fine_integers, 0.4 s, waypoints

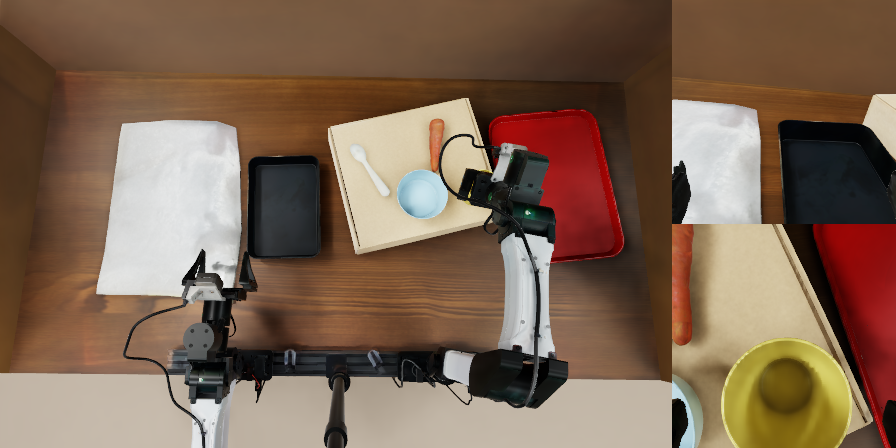R 406 -330 205, 51 -10 -86, -19 -98 0, 95. L 243 242 184, 100 -4 -8, -3 -99 12, 95. Camera 154 0 1056, 18 0 -98, 1 -100 0
40595,-32976,20496,29655,-2860,8236,9480,24271,24229,18390,22306,866,20580,9480

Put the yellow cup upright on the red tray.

41040,-33003,17024,29849,-2897,7718,9480,24270,24229,18408,22301,866,20585,9480
